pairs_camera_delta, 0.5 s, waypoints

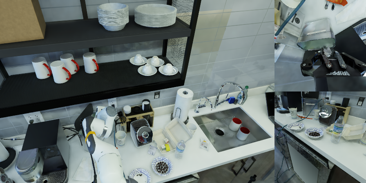R -324 253 1291, -51 40 76, -56 52 -65, 37. Camera 1287, 0 -78 -63

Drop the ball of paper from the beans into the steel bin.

position x=-36 y=+10 z=+59 rotation rx=+1.0 ry=+0.0 rz=+1.9 grip=-37
